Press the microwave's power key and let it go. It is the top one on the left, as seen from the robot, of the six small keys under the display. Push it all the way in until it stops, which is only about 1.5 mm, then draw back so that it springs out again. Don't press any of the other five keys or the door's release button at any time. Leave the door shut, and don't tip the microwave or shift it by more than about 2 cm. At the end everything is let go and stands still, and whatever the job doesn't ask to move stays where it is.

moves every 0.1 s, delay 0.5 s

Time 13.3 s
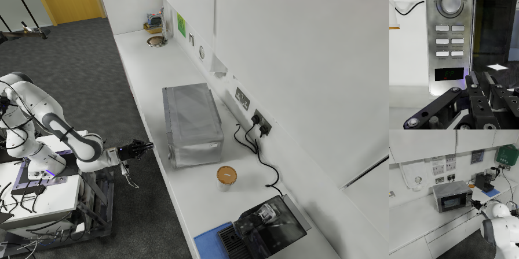C552 R447722395592505538462502592020e303645407

R500499500501500500533
R500499500501500500524
R500499500501500500515
R500499499501500500506
hold
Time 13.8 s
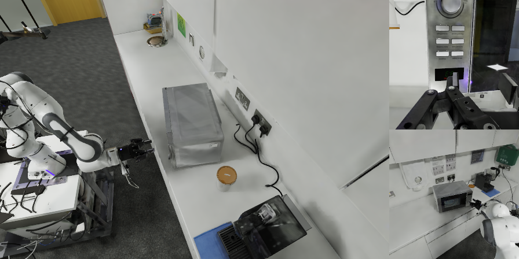C552 R447722395592505538462502592064e303645407

hold
hold
hold
hold
hold
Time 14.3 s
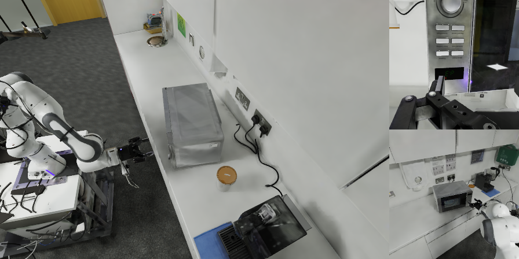C552 R447722395592504538462502592088e303645407

hold
hold
hold
hold
hold
hold
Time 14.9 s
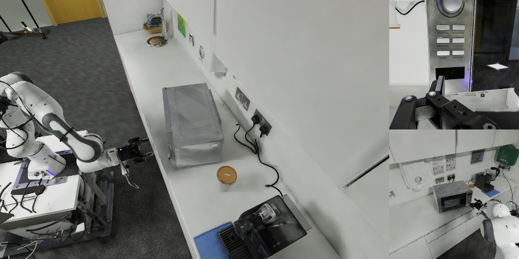C552 R447722395592504538462502592088e303645407

hold
hold
hold
hold
hold
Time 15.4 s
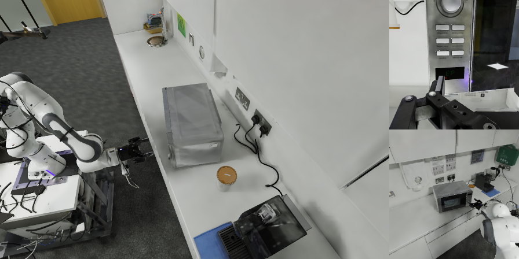C552 R447722395592504538462502592088e303645407

done
